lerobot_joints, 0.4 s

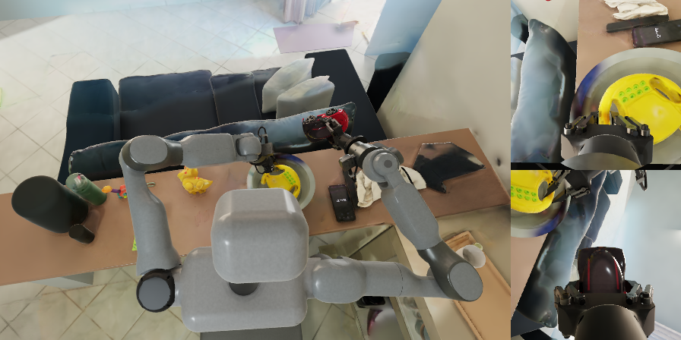R joints 55 -7 -69 121 -5 4 -49, 527 -312 302, 81 30 -51, 38 40 83, 82. L joints 128 81 -85 -90 -88 30 12, 487 -156 81, 19 -48 -86, -98 -6 -19, 22. Camera -98 -22 1190, 46 -3 -89, -6 -100 0
{"right_j1.pos": 55.0, "right_j2.pos": -7.1, "right_j3.pos": -68.7, "right_j4.pos": 121.2, "right_j5.pos": -5.2, "right_j6.pos": 3.9, "right_j7.pos": -48.6, "right_grip.pos": 92, "left_j1.pos": 128.4, "left_j2.pos": 81.1, "left_j3.pos": -84.9, "left_j4.pos": -90.3, "left_j5.pos": -87.7, "left_j6.pos": 29.8, "left_j7.pos": 12.1, "left_grip.pos": 25}

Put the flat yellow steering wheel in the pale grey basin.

{"right_j1.pos": 55.0, "right_j2.pos": -7.1, "right_j3.pos": -68.7, "right_j4.pos": 121.2, "right_j5.pos": -5.2, "right_j6.pos": 3.9, "right_j7.pos": -48.6, "right_grip.pos": 45, "left_j1.pos": 128.8, "left_j2.pos": 81.9, "left_j3.pos": -83.9, "left_j4.pos": -90.1, "left_j5.pos": -88.1, "left_j6.pos": 28.6, "left_j7.pos": 11.5, "left_grip.pos": 0}
